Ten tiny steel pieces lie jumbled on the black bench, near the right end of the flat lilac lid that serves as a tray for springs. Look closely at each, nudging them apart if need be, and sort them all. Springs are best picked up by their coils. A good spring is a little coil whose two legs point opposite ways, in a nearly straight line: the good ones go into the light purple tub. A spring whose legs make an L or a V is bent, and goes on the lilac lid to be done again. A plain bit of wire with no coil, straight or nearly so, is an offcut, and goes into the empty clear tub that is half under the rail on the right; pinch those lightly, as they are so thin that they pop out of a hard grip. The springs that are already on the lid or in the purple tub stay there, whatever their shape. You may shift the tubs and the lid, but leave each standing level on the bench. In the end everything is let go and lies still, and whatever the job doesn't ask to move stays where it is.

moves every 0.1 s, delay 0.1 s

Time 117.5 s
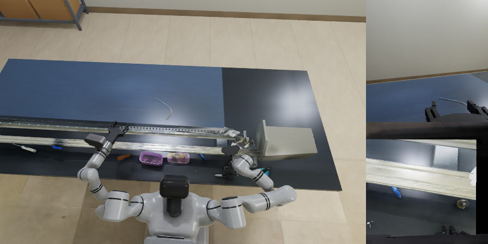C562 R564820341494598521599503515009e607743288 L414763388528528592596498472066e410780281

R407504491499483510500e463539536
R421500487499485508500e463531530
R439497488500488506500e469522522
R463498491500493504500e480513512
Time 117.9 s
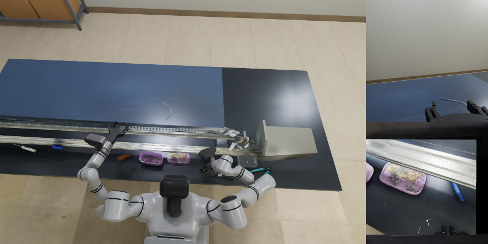C562 R531822337478596516592515535009e594757301 L414763388528528592596498472066e410780281

R484499495500497502500e491506505
R496500498
R498501499
R498501499
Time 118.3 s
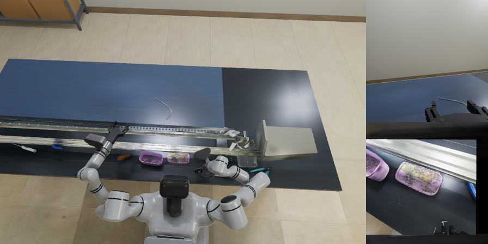C562 R524821336475596516590517539009e590760304 L414763388528528592596498472066e410780281

R498501499
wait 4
R498504501497500495500
R497507502494500490500
R494507504493500489500
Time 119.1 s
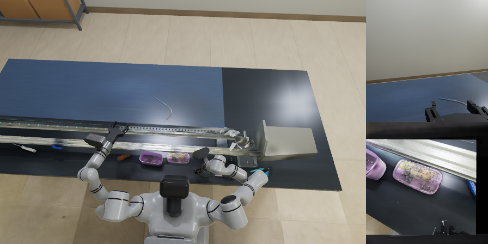C562 R524823336480597512592514538009e587760307 L414763388528528592596498472066e410780281

R493508503493500489500
R493508502493500489500
R493508501493500489500
R495507501496499494500
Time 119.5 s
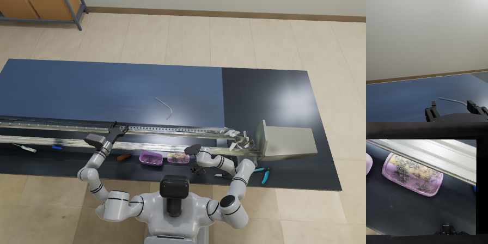C562 R522827337496600502594502535009e574758319 L414763388528528592596498472066e410780281

R497507499
R500507499
R500507499
R500504500
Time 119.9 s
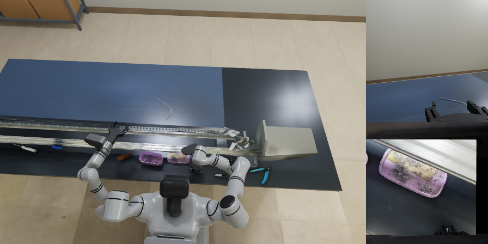C562 R522829337500600500593500536009e570757321 L414763388528528592596498472066e410780281

R500502500
R500502499500501500495
R500502499500501500495
R500501499500500500495
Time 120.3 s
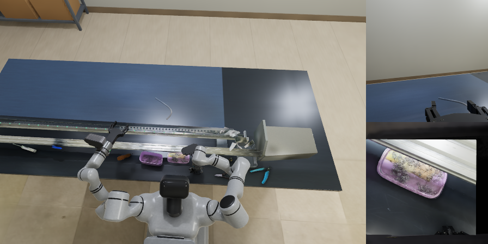C562 R522830337500600501593500536005e570758321 L414763388528528592596498472066e410780281

R500501499499500500495
R500501499499500500495
R500501499500500500507
R500496499
